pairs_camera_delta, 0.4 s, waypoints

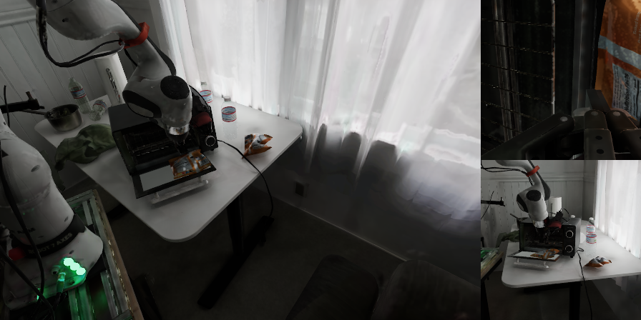R -228 -51 932, -19 37 91, 42 87 -27, 0. Camera 647, -6 -77 -63

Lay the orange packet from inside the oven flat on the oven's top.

position x=-1 y=+18 z=+26 rotation rx=-2.4 ry=+1.0 rz=-0.8 grip=-1
